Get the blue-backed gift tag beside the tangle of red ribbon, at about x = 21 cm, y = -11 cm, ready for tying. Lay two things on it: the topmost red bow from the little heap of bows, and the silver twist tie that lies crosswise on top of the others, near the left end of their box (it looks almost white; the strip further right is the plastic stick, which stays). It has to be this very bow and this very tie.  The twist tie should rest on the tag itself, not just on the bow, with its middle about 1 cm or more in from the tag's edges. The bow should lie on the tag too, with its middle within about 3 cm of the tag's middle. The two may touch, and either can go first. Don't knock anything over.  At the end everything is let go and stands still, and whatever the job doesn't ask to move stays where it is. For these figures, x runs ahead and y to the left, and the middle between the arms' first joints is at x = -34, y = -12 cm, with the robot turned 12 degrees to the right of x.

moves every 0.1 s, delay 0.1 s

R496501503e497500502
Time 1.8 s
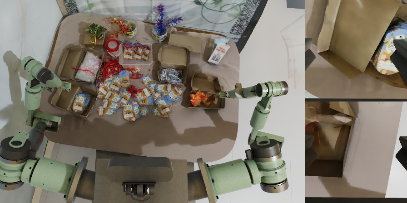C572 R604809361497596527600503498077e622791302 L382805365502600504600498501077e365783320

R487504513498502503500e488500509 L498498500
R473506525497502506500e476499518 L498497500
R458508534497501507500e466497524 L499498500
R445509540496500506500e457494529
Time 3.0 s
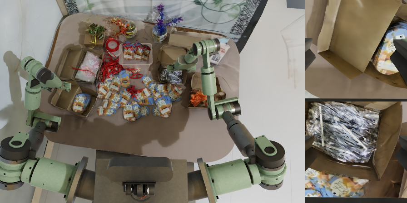C572 R535813399491598516599508511077e572774329 L382805365502600504600498501077e365783320

R466495508501496494500e473481507
R482497504501498496500e484488504
R494499501e494496501
hold
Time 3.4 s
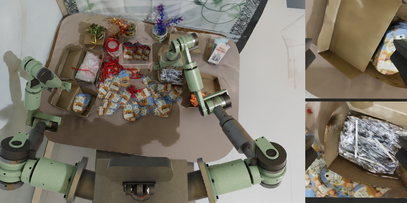C572 R521811401496598518599500517077e561767332 L382805365502600504600498501077e365783320

R502502499
R502502499
R501502499
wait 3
R501504499499500500460
R501508498499500500460
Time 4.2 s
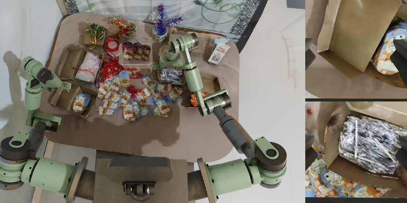C572 R521811401497598518599500517073e561768332 L382805365502600504600498501077e365783320

R500510497500500501460
R500512497500500501475
R501512497500500500494
R500511497
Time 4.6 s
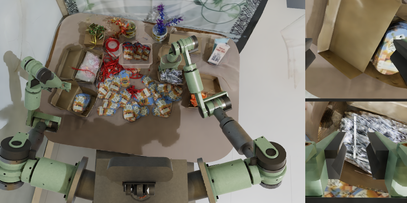C572 R522817400497598517599501516022e563770330 L382805365502600504600498501077e365783320

R500511497e508505499
R500512497e510505500
R501512499499500501500
R501512500
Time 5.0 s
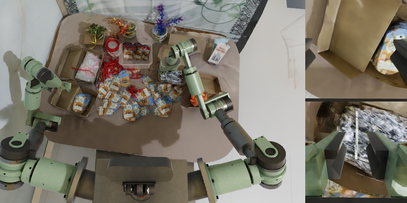C572 R521821399496598517599501516022e565772329 L382805365502600504600498501077e365783320

R500512500
R500511500
R500509499
R500508499
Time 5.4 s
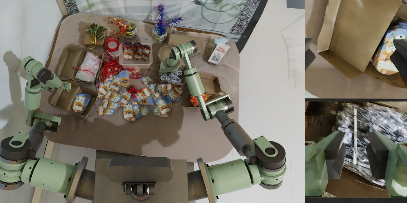C572 R522825400495598517599502516022e566774328 L382805365502600504600498501077e365783320

R500506500
R500504500e506501502
R500502500500500500477e506500503
R501500501500500500477
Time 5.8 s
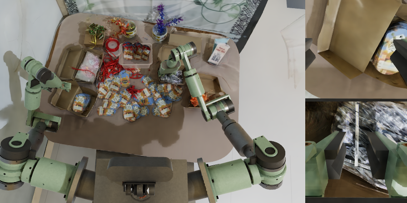C572 R521827399495598517599502516012e567774328 L382805365502600504600498501077e365783320

R500500500500500500488
hold
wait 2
R500495499
R500490498
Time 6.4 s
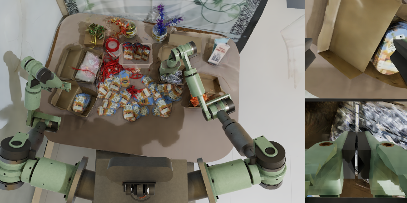C572 R521827399495598517599502516002e567774328 L382805365502600504600498501077e365783320

R501488497
R501488496
R501488496
R501488495
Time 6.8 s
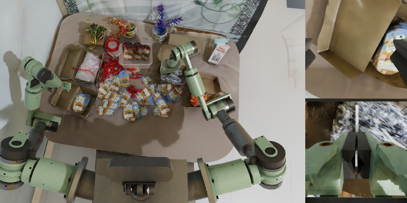C572 R522823397496599516599502516002e567774329 L382805365502600504600498501077e365783320

R501488494
R501488494
R502488493
R502489492e506500503
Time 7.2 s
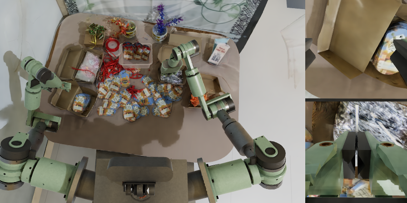C572 R523817394496599517599502516002e567773329 L382805365502600504600498501077e365783320

R501493495e506499504
R501493496
R501490493
R501493495
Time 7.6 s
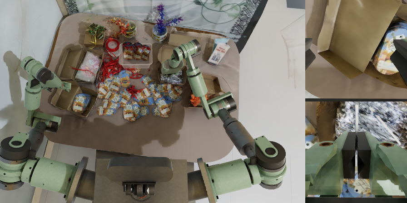C572 R523814392495599516599502516002e568773330 L382805365502600504600498501077e365783320

R501498498
hold
hold
hold
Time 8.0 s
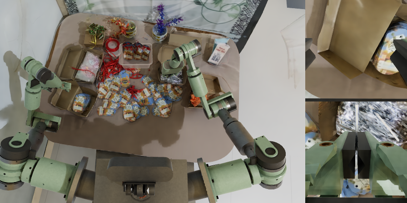C572 R523813391495598517599502516002e568773330 L382805365502600504600498501077e365783320

R491501502501500501498e498500500
R468504505504498503498e493498500
R442507506507495505498e488496500
R422509502508494508498e485494500
R412511496507495510498e483493500
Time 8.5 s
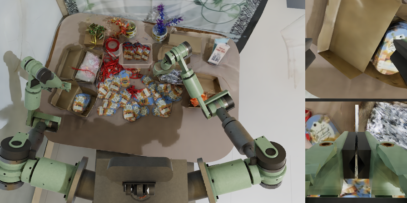C572 R506815394489597524598506519002e565772330 L382805365502600504600498501077e365783320

R413513490506496511498e483492500
R424512487504496510498e485493500
R443510488502497508498e488494500
R466506492502499505498e493496500
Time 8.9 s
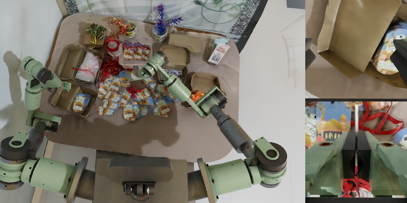C572 R469821389471591530594521526002e559769330 L382805365502600504600498501077e365783320

R487502497e498499500
R497500500
hold
hold
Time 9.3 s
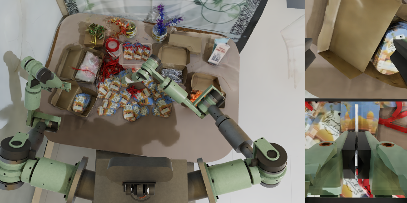C572 R465822387470590530594522527002e557768330 L382805365502600504600498501077e365783320

hold
R500502503
R500503507
R499504508
R499505508
R500503505
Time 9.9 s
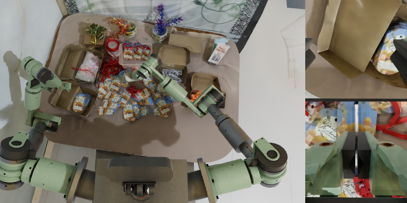C572 R465824391470590530594522527002e557768330 L382805365502600504600498501077e365783320

R499504503
R499506504
R500505503
R500505502
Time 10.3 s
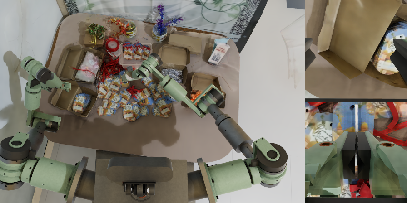C572 R465825392470590530594522526002e556767331 L382805365502600504600498501077e365783320

R500506501
R499504500
R500503500
R500502500499500500514e498503495
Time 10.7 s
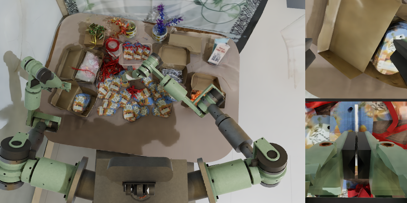C572 R465826393470590531594522526002e556767331 L382805365502600504600498501077e365783320

R500500500499500500513e497502496
R500500499500500500511
hold
hold
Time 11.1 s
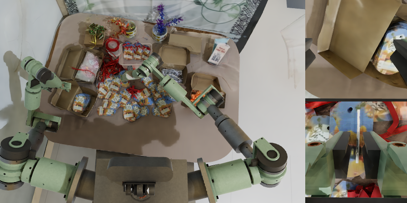C572 R465827394470590530594523526013e556768330 L382805365502600504600498501077e365783320

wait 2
R501495498
R503489497
R503487497
R503488497
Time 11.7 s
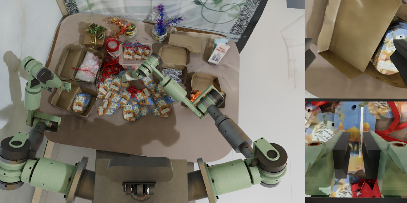C572 R465823391470590530594523527013e556768330 L382805365502600504600498501077e365783320

R502493498
hold
hold
hold
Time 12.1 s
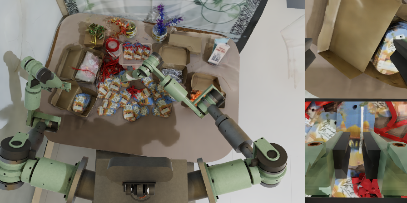C572 R466822391470590530594523527013e558768330 L382805365502600504600498501077e365783320

R505498501e505502501
R519492502499501502500e517507503
R536485502498501503500e532512505
R554482500498501503500e544514506
R566479497e552516504
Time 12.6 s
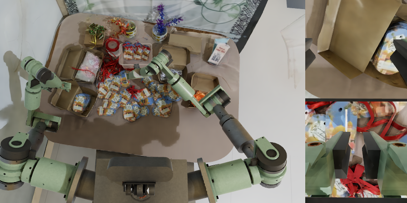C572 R480815391466590529593527525013e569772332 L382805365502600504600498501077e365783320

R574480493e555514501
R575483488501500498500e555512498
R569487485502500497500e550509496
R555490485502499497500e540507495
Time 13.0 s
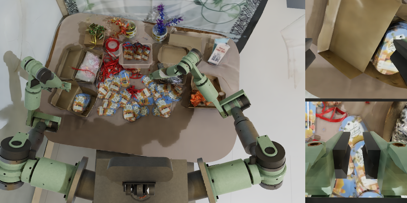C572 R510807386468590530593525526013e589777332 L382805365502600504600498501077e365783320

R534495490e524503496
R513499497e509501499
R502500500
hold
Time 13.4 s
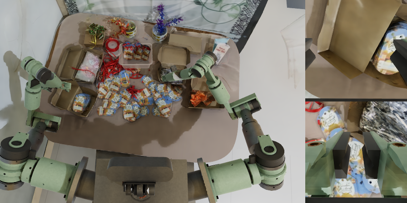C572 R520806384470590530594523526013e598778331 L382805365502600504600498501077e365783320

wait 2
L507501503e503500502
L527505512500501499500e513499506
L553510521501503499500e526498511
L576514527502504499500e537496515
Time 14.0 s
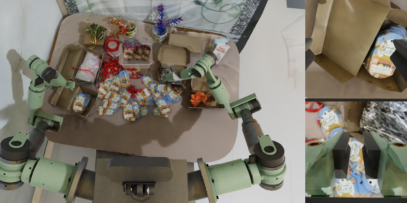C572 R520806384470590530594523526013e598778331 L393807369503600505600497499077e372782322

L594515527503505500500e545493517
L605514524505505500500e550490517
L608513518506505500500e553488515
L604512512507506501500e553486512
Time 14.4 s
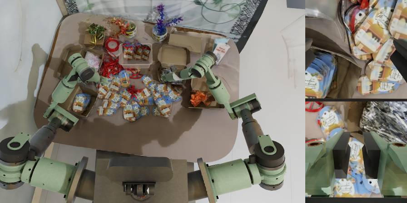C572 R520806384470590530594523526013e598778331 L437814379503599511600497492077e391779329

L596509507508506501500e549485509
L580507502508505501500e542486505
L560504500507504500500e532489502
L535501500504502500500e518494501
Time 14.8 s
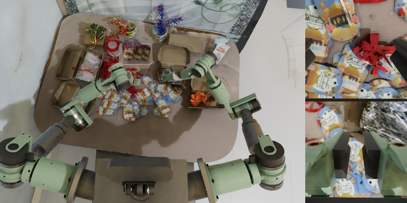C572 R520806384470590530594523526013e598778331 L473818380504598521599499485077e408774332

L513500499e507497500
L502500500
hold
hold
